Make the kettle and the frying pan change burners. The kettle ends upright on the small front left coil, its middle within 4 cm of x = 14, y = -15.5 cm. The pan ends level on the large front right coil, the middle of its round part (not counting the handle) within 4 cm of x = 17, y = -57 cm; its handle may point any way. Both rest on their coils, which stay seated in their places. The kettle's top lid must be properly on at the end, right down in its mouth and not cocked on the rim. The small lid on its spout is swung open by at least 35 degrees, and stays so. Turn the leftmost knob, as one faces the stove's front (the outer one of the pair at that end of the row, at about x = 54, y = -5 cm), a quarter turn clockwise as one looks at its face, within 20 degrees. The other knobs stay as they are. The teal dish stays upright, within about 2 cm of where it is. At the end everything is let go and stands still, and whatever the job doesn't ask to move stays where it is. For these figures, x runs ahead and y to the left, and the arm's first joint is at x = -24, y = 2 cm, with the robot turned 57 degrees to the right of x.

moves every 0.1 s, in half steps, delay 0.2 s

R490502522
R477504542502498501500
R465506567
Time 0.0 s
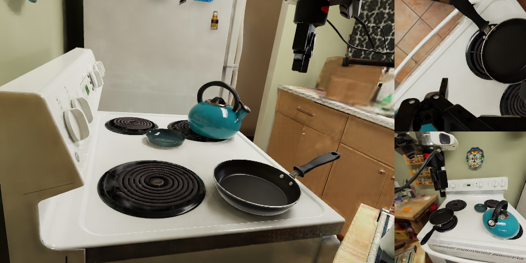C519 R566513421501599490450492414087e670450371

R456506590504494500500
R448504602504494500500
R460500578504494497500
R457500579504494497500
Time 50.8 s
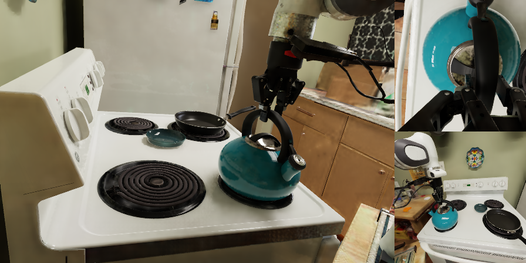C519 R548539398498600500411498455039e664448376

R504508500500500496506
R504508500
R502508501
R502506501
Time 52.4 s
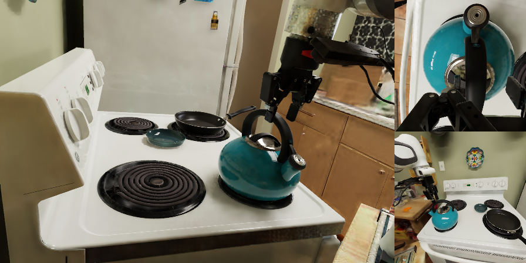C519 R551536387494599516411502454059e672451370

R534520467531502524500
R530524466529502523500
R526524466527502522500
R522518473523502520500
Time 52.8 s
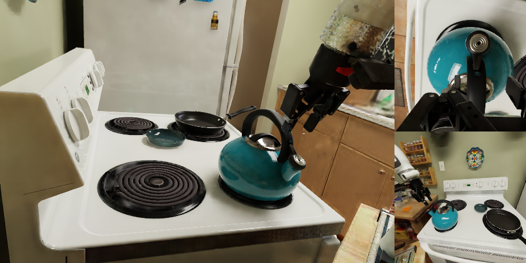C519 R557538378487594531411503454059e684456364

R517512479520500519500
R511508486516500517500
R508506488513500515500
R505504494509500513500
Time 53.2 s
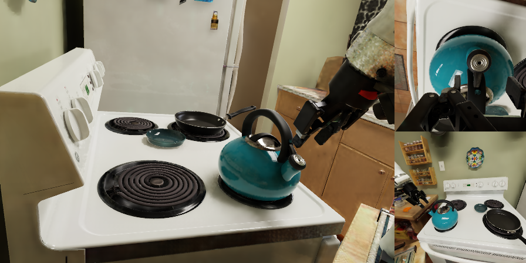C519 R561542373482589542411503454059e689460360

R503504493507500512500
R503504493507500512500
R505504489509498513500
R504504491507498512500
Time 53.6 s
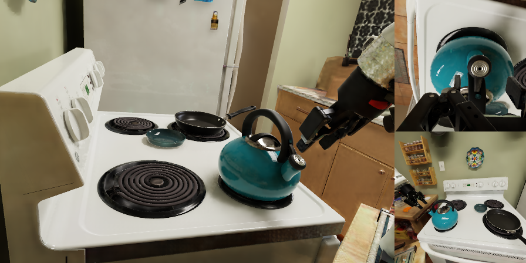C519 R562543371480587546411503455059e692462359

R502502496506498512500
R499498502504498511500
R496498505502500510500
R496498505502500510500
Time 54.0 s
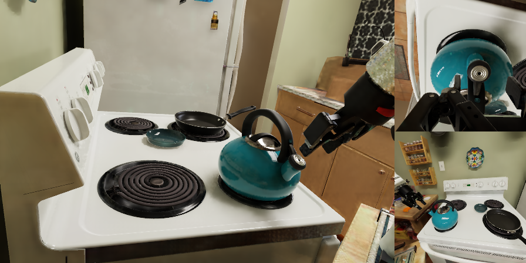C519 R563544369478585548411503454059e693463358

R496498503502500510500
R499498502501498507500
hold
hold
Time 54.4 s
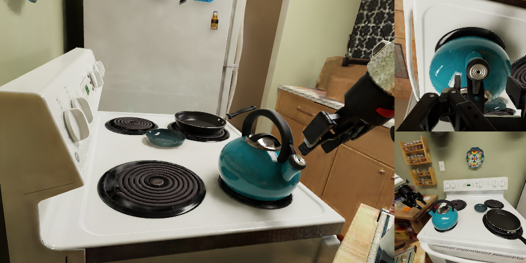C519 R562544369476584549411501455059e694464358

hold
hold
hold
hold
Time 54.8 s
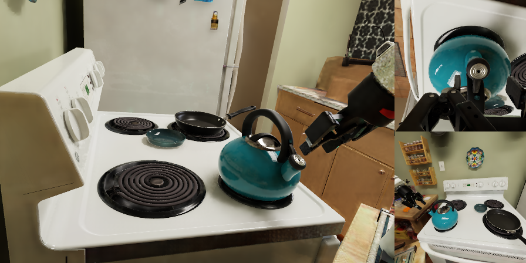C519 R563543369474583549411499454059e695464359

hold
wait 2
R491518509
R485534522501502498500
R482546529
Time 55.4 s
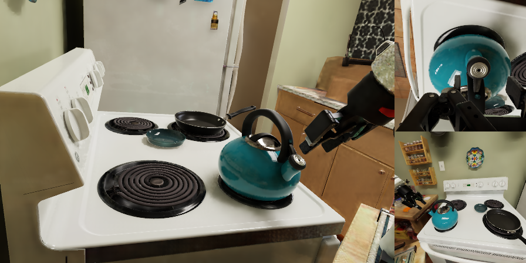C519 R563543369474583549411499454059e695464359

R482552533
R483544525
R487532518
R490522511
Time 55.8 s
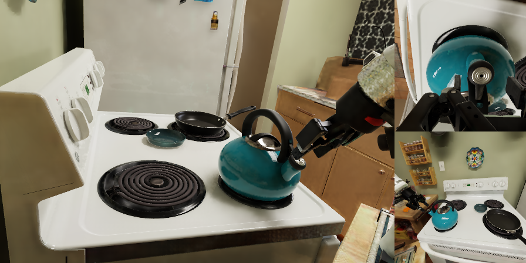C519 R561549373474584549411499454059e692463359

R491516509
R492512507
R494510508
R495508506
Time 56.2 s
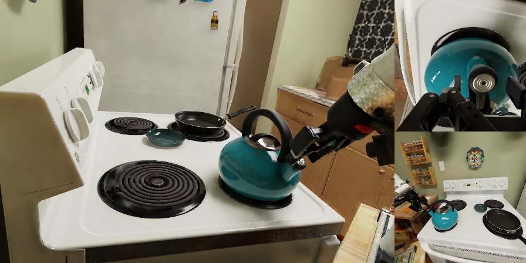C519 R560552375475584548411500454059e689461358

R495506506
R493506505502502501460
R493504505502502501460
R496504505502502501460
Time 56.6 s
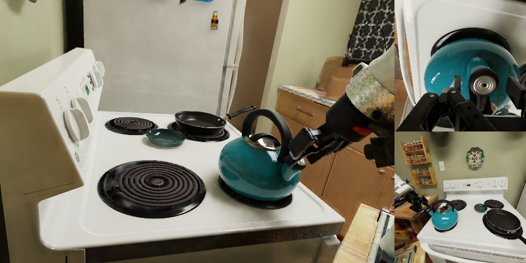C519 R560553375475584548411500454058e689461358

R496504505502502501460
R496502505502502501462
R496502505502502501462
R496502505502502501462
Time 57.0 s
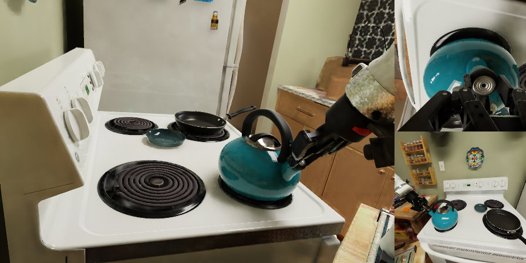C519 R560553375475584548411500454038e689461358

R497502505
R497502505
R497502505
R497502505
R498500504495502497490
R499498502487502494490
R500494500475502488490
R502490496463502480490
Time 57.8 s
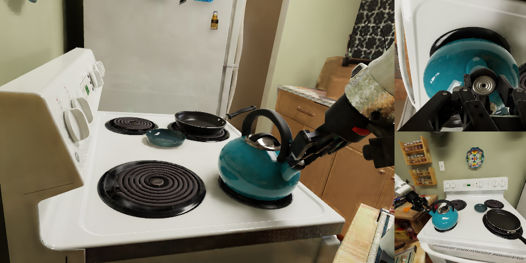C519 R559553375474584548411500454038e689461358

R503486488452500475490
R504482482447500472490
R505480480445498471490
R504480478443496470490
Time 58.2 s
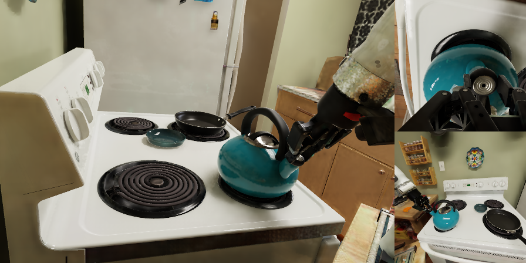C519 R559552377480591536411498455038e686458362

R503480479444496468490
R502480479443496470490
R501480480445496471490
R501480480447496472490
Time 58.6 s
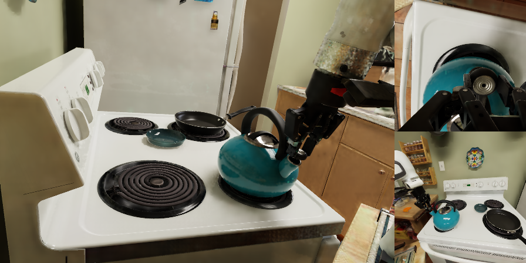C519 R560549377492599512410498455038e681454369

R500482482450496474490
R500484482454496475490
R499486484461494479490
R499488484467494482490
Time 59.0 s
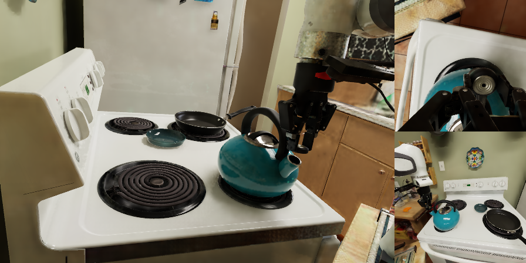C519 R560546377503599490410498456038e674450375

R500492482475494488490
R500494482482496491490
R501496480487496494490
R501498480489496495490
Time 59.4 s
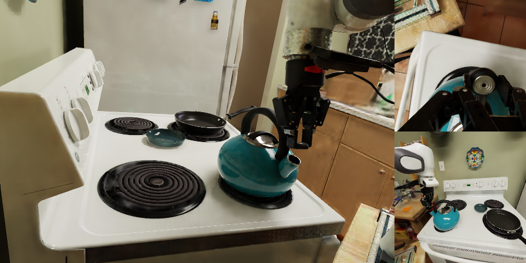C519 R559545378509597478410499456038e668449378

R501498480489496495490
R501498480489496495490
R501498480489496495490
R501498480489496495490
R501498480491496496518
R501498480491496496518
R501498480491496496518
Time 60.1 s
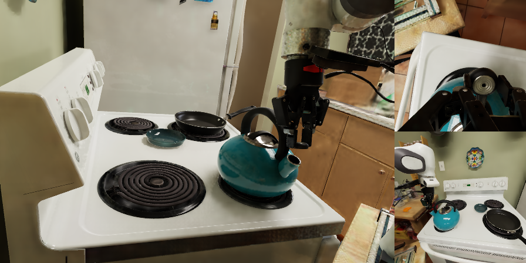C519 R559545378510597477410499456038e667449378

R501496480491496496511
R500490482490496497500
R497486488494496499500
R499486493
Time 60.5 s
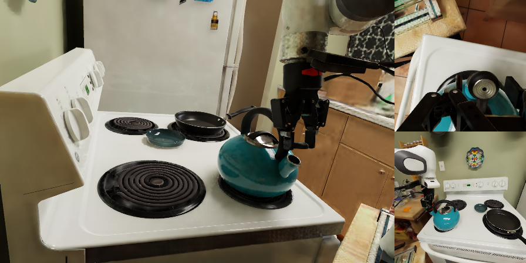C519 R560546376512596475411500455056e666448379

R499490497
R501496498
hold
hold
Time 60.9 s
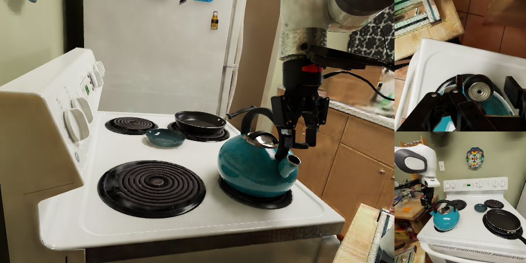C519 R559545375513596473411499454056e665448379

hold
R502476501499500502500
R502450501500498504500
R497426501498488517500
R494410499497478530500
R487416496495472538500
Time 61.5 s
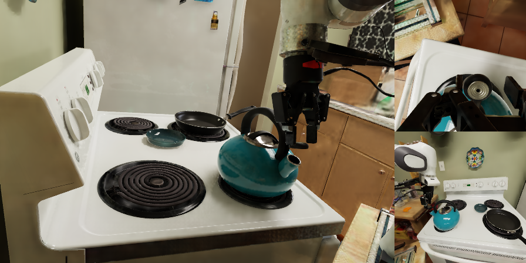C519 R559542375512595473412498453056e666448379

R479424492495470542500
R464444487494468544488
R447462485494468544488
R428482483496468545491
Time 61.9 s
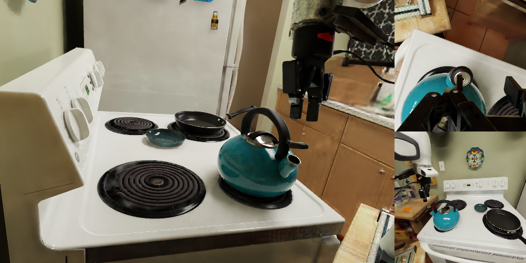C519 R556529374500595470421482441054e673450379

R418496482496468545500
R409506480497468543500
R406512479499468544500
R401514479501468543500
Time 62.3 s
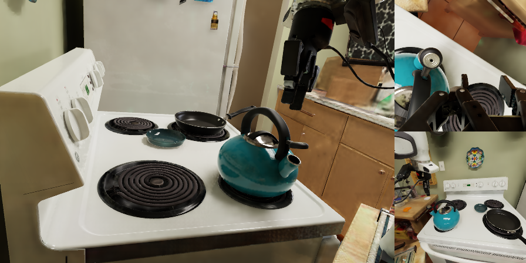C519 R546523371484592465439463430043e675450381

R400514478503470544500
R400514478505470545500
R399512480509472546500
R428510487508480533500
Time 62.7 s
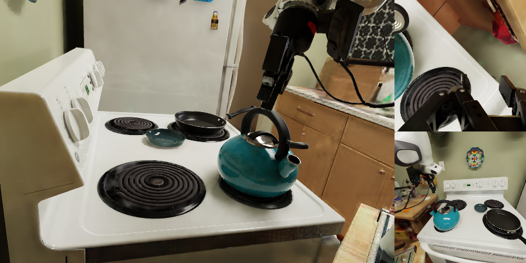C519 R532524367470587461461451422043e670449384

R426508488511482532500
R418504487511480537500
R432500489509484531500
R424504487511484532500
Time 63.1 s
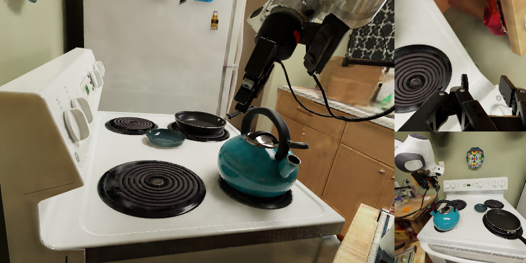C519 R521525364460582459480449417043e663448386

R413504487516482536500
R401504483517480542500
R394508480520480545500
R392510481524482547500
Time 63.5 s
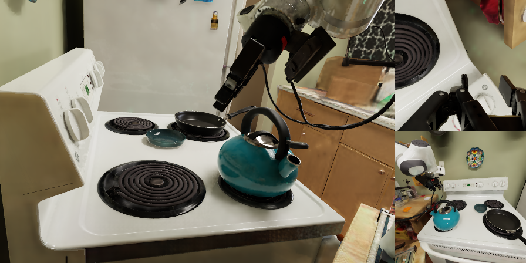C519 R511526361450576458497451413043e657447387

R392512483526484548500
R394512484528484547500
R395512487528486547500
R398510490529488545500
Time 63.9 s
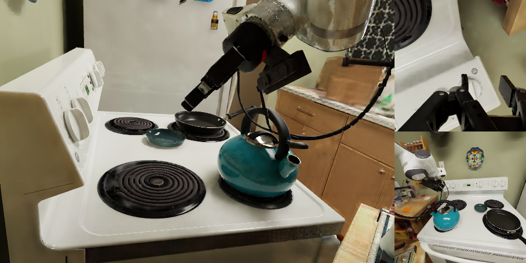C519 R497527357438567459517460410043e646447386

R405510494529490541500
R419508498526494533500
R429506504524496529500
R442504505520498523500
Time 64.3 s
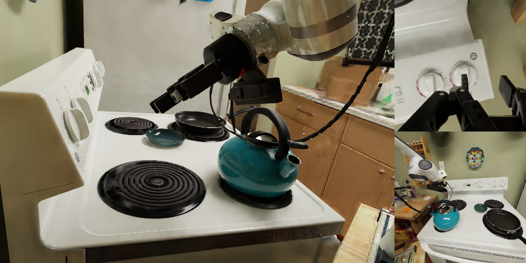C519 R485528353428556459531474409043e634449383

R452504508519500520500
R460504509517502515500
R466506510515502514500
R474506512514504509500
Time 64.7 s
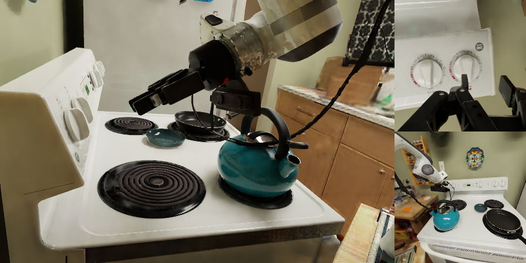C519 R477529352423549460537484409043e627451381

R479508512514502509500
R480508510512502508500
R480510510512502508500
R484510510511502505500
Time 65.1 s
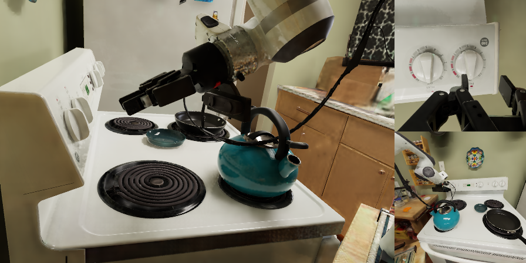C519 R474529351420546461539490409043e624452380

R488508510510502503500
R493508510506504501500
R497506510506504501500
R499508511507504499500
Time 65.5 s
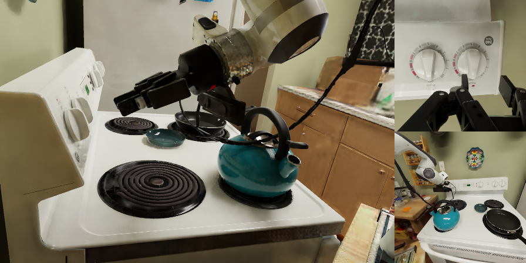C519 R472529351419544461540493409043e622453380

R499508511507504499500
R499508511505504498500
R500506509
R500504504
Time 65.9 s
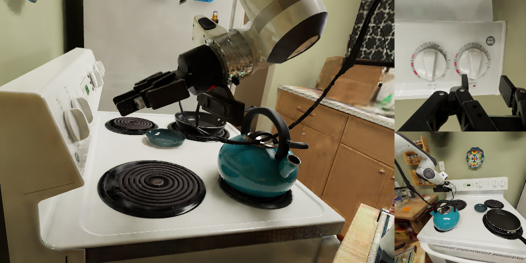C519 R472529351419544462539494408043e622453380

hold
hold
hold
hold
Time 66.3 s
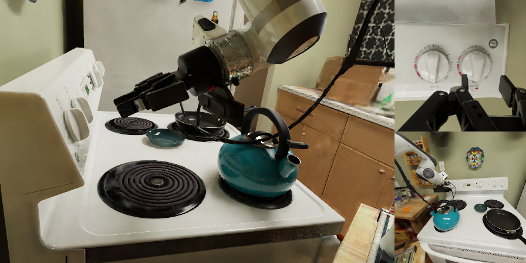C519 R472530352419545464538496408043e621453379

hold
R484508492501502503500
R470516483
R470516483501504503500
R464522483
R462522486
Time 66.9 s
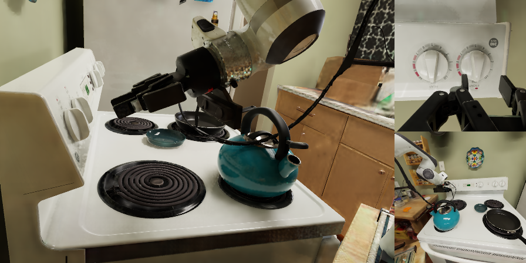C519 R470531351418544465537496407043e620454379

R461518488
R465516490
R476508495
R479506497
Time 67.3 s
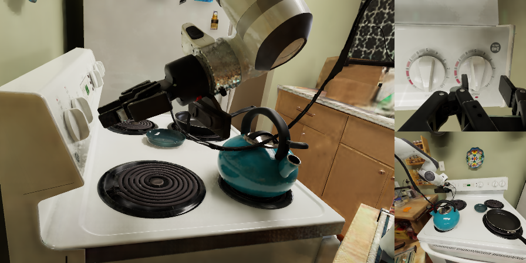C519 R466534348417544465537496407043e615456377

R481504498
R484502497
R484504497
R484506497
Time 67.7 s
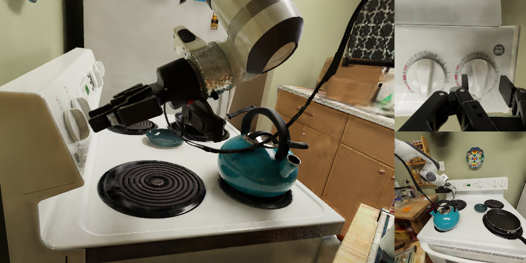C519 R463535347417544466537496407043e612458376

R486506497
R487504498
R490502497
R492500498
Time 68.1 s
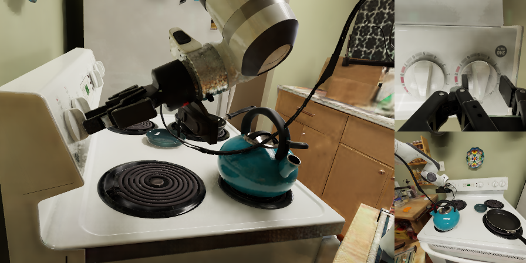C519 R461536347417544466537497407043e610459375

R494500499499502502472
R497498501499502502472
R497498501500500500475
R497498501500500500486
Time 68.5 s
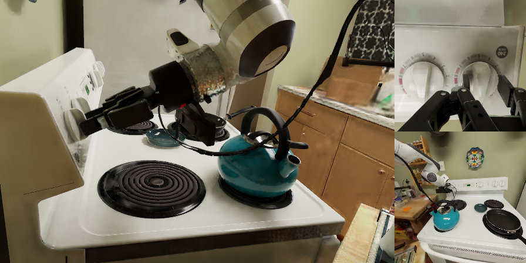C519 R460537346417544466536496407035e609460375

hold
hold
hold
hold
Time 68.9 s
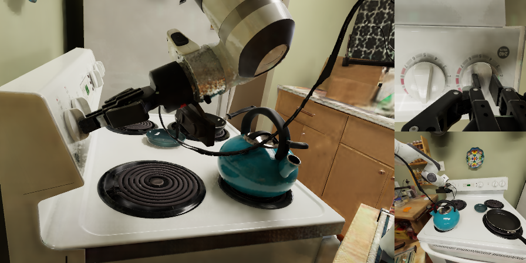C519 R460537347417544467536497407018e609460375

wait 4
R498498499478510491500
R498498499457522484500
R498498499424540470500
R498498499399554460500
R498498499382562454500
R497498501375568450500
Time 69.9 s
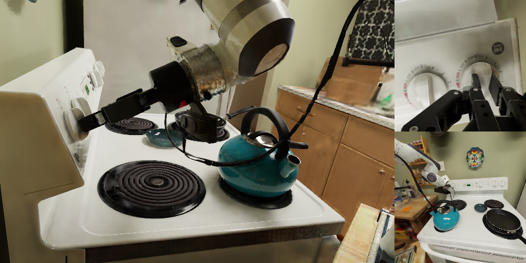C519 R460537346417544467522471407018e609460375

R497500501371570451500
R496500503369572450500
R496502503384564455500
R496502505398556459500
